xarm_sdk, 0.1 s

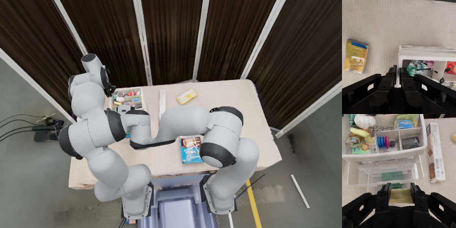R 360 251 232, 47 0 -88, -1 -100 -1, 36. L 556 406 241, 2 1 -100, 12 -99 -1, 6. Camera -147 25 1226, 48 -1 -88, -5 -100 -2
right.set_servo_cartesian([359.9, 250.9, 231.7, -179.6, -28.0, -0.6])
right.set_gripper_position(359)
left.set_servo_cartesian([556.0, 405.7, 241.0, -179.5, -1.2, 7.0])
left.set_gripper_position(55)

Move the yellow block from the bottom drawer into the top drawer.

right.set_servo_cartesian([402.8, 263.5, 228.7, -180.2, -28.1, 0.6])
right.set_gripper_position(0)
left.set_servo_cartesian([553.5, 397.7, 234.1, -180.1, -0.2, 7.4])
left.set_gripper_position(0)
